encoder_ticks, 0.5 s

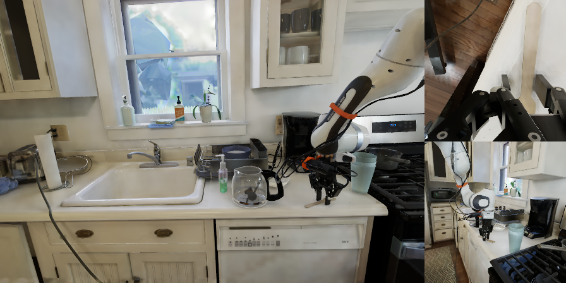R joints 10 16 -17 -136 13 151 79, 496 -67 15, -1 4 -100, 99 -10 -2, 36. Camera 49 677 453, 85 -47 -23, -49 -87 -4
2163,2235,1851,496,2192,3762,2944,36

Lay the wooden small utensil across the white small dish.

2153,2251,1861,508,2205,3776,2929,36
